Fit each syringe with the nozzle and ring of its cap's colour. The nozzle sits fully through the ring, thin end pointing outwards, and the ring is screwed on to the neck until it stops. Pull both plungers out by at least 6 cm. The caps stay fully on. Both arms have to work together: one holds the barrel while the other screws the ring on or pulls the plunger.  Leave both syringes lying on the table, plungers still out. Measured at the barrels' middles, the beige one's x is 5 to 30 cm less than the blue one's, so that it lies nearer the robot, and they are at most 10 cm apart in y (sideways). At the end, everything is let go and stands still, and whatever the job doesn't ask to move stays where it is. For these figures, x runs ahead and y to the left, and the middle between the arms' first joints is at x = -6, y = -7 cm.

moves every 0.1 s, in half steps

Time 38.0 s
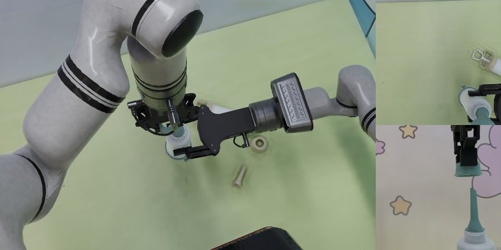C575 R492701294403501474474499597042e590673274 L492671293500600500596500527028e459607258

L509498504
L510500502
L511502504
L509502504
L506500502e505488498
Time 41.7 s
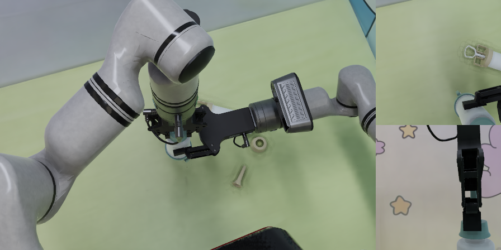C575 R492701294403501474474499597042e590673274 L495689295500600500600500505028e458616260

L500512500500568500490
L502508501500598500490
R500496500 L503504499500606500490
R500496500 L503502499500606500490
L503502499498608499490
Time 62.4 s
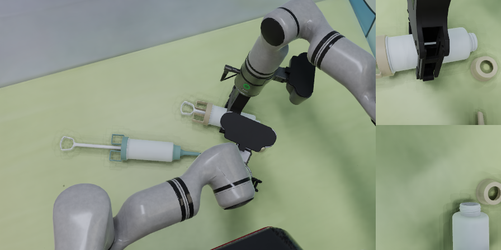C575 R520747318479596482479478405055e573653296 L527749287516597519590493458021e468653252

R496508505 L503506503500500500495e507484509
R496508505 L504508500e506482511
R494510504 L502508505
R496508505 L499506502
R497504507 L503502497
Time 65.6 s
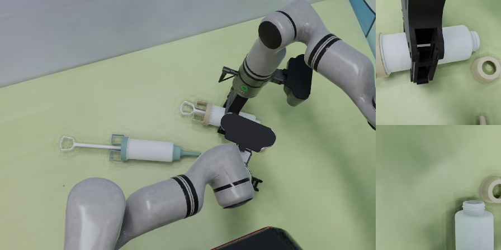C575 R519749318479596483479479405055e572653296 L528753287517597519591492458017e470650254

hold
hold
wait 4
R500500500500500500460 L500500500499500502483
R500500500500500500460 L500502500499500502483
R500500500500500500460 L503504497500500500492
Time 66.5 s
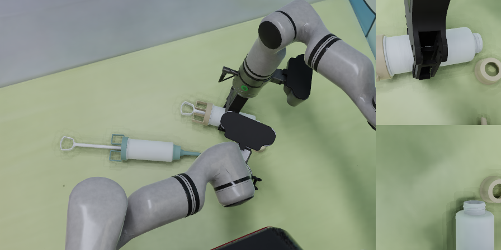C575 R519749318479596483479479405042e572653296 L528752288516597519591493459007e471650254

R500500500500500500460 L503504497500500500494
R500500500500500500460 L501504498500500500494e505492504
R500500500500500500460 L501504496500500500494e503492503
L501504498
L500504496
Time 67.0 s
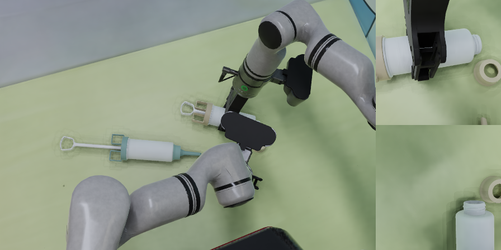C575 R519749318479596483479479405042e573653296 L528752288516597520591493459007e470648254

L500504496
L500504496
L500504496
L500504496
R500480500499506504490 L500484496
R500460500495512507490 L501466498498502499494
R504462500489522511490 L500452504502506490494
R506472496485528516490 L497450507503510482494
R507478494483530517490 L490450509504508478494
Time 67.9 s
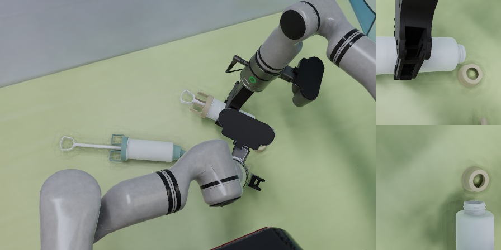C575 R518742319466592482465470411042e580654295 L530743287526595519587485453007e462645255

R506478496481530516490 L487450512505506476494
R504478495479530515490 L483452510507508477494
R505478493477530515490 L479452511506504479494
R506478491475530514490 L477452510506504479494
R503478493476530512490 L479452511507506477494
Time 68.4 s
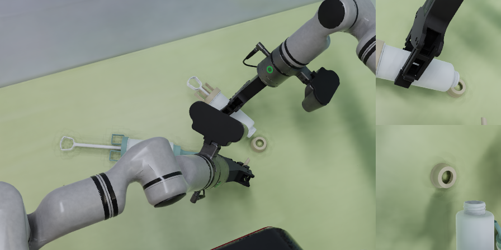C575 R518737319450584478450451429042e587655293 L527732288544587521579473445007e444642251

R504478491476528512490 L477454510507504477494
R502476490474528511490 L479452511507502477494
R503478488472528511490 L479452511509502478494
R500476489474526511490 L479454509510502476494
R501478487472526511490 L478454506509500478494
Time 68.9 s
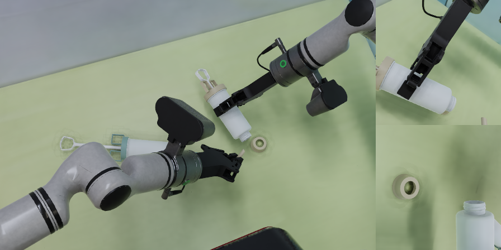C575 R517731318434572476440431459042e591658290 L523718290564573525568462437007e428643240

R501476487470526510490e509518482 L478454506509500478494
R500478485470526510490e510520480 L480454507511502478494
R497482480470524510490 L478456506509498478494
R497478480470524510490 L479456505509498478494
R497476481470524510490 L480458503511500478494
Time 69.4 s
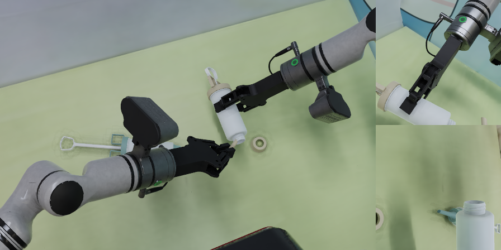C575 R517726316423560477440421494042e594661286 L518706292577556530558458430007e421649227

R497478480471522508490 L481458503511500478494
R495480479471522508490 L484458502511498478494
R495478481470522510490 L485456500513498479494
R497480481468524509490 L484456502514498480494
R497478481468522509490 L483456504514498480494
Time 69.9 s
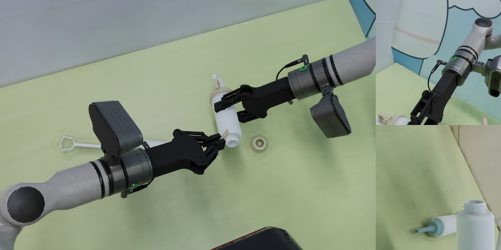C575 R516721313415549481447420529042e598665279 L514694293585537537551459424007e421657214

R496478483470522510490 L484456502514498480494
R496478483471522508490 L486454503514498480494
R495480485469524507490 L486454503516498481494
R496480488468524509490 L485454505517498483494
R496480488470524510490 L486454503517496483494
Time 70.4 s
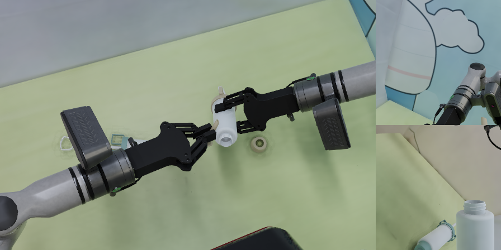C575 R515716309409539486461430560042e602669270 L510681294589517543546465418007e425665207

R495480490471522508490 L486454503517496483494e532534478
R497480490470522510490 L488458504517498483494e534534483
R497480490470524510490e500522451 L498470506519498484494
R496480488470524510490e498522445 L503476508520496482494
R495482485470522510490 L506486507519496484494
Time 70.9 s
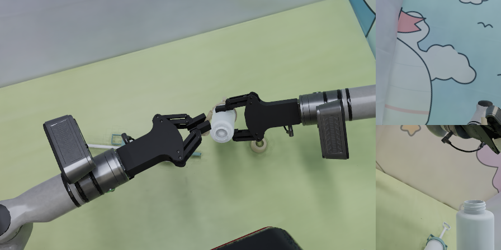C575 R514712306405530495479446581042e604674260 L508674296589499546545474414007e432672204

R498482488470522510490 L509492506519496484494
R497480490470522512490 L511494504519498484494
R496480488470522512490 L511494504519498484494
R496480488470522512490 L509494504521496485494
R496480488471522512490 L511494504521496485494
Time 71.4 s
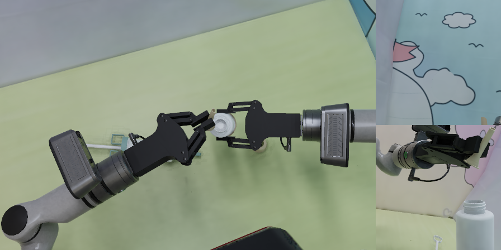C575 R513707303403521508502473596042e604676246 L509673297585479548546487412007e443678206

R497482490473522513490 L511494504520498487494
R497484490478518513490 L510494502517498490494
R498486493481514510490 L508494501514500491494e508498523
R498486495484514509490 L507496503512500492494e503496525
R498486495486514509490 L506496502511498494494
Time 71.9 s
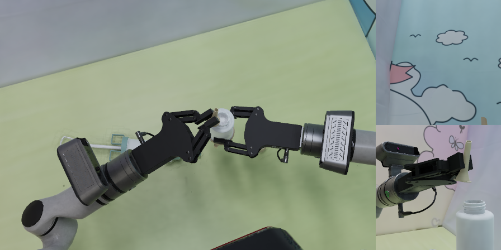C575 R512704301403515519518492598042e602677235 L511673298582466545547496412007e448679212

R498488493484514509490e506492468 L506496500514498493494
R500488496486510507490e511490477 L506496502511500494494
R504494500494506504490 L506494500506502496494
L503494499
L500496500
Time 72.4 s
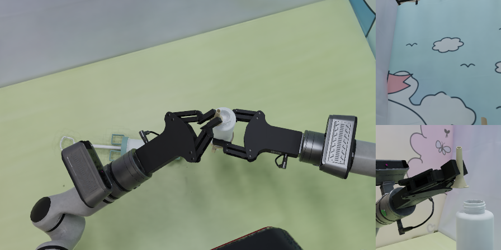C575 R512703300404513523524500597042e603676231 L511673298581461543547500412007e450678216

R500496500
hold
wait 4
L507504505
L512508509
L514506508
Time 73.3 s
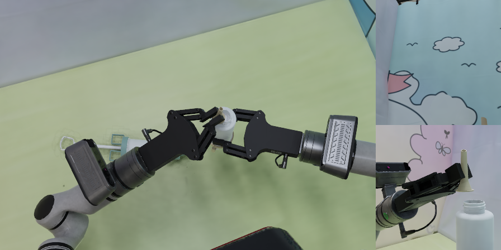C575 R512702300404512524524500597042e603676231 L513674299581461544547500412007e451678218

L513506505
L509506504
L509506506
L505504504
L504504501e490494505
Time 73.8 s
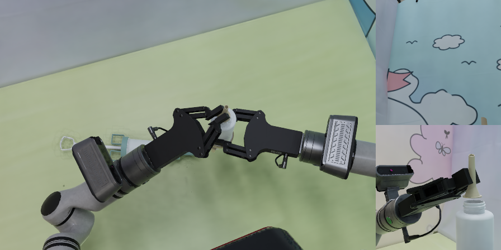C575 R512702300404512524524500597042e603676231 L515675300581461543547500412007e453677221

L504506501e489494506
L498510506
L499510502
L501504498500500500540
L503504499498500499540
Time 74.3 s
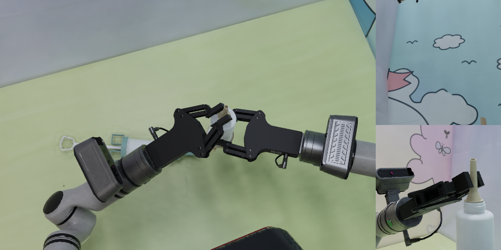C575 R512702300404512524524500597042e603676231 L515676300581460544547500412024e452676223

L503504499497500501536
L500504500499500502516
L498504499499500502505
hold
hold
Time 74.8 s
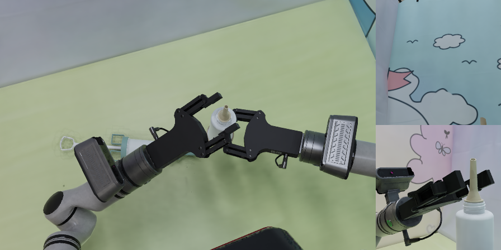C575 R512702300404512524524500597042e603676231 L515676300581461544547500412050e452677222

hold
hold
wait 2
L502522501498502506508
L502542501496506511508
L504542500494508515506
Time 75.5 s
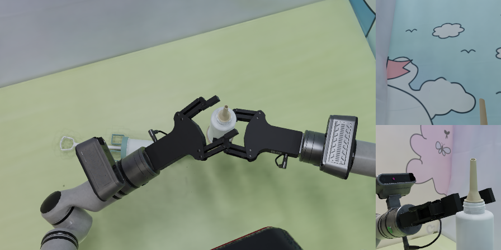C575 R512702300404512524524500597042e603676231 L515683300584467543546500411057e451675225

L504532500496508516500
L502530501493506517500
L502526501493506517500
L497524501494506515500
L497522501494506515500
